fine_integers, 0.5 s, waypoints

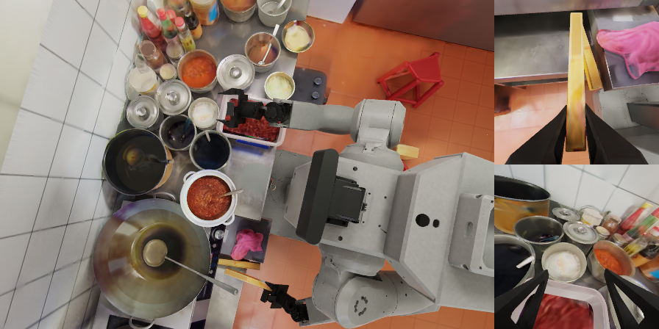R 446 -241 394, 93 3 -37, 14 -95 28, 89. L 99 426 83, 63 -9 -77, -11 -99 3, 26. Camera 280 15 1422, 2 -7 -100, -97 -23 -1
44618,-24092,39409,24435,4155,16656,8915,9938,42629,8348,28971,-1443,10379,2603

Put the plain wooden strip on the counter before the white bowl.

44618,-24092,39409,24435,4155,16656,8915,12138,36356,27594,26692,-7818,9700,0
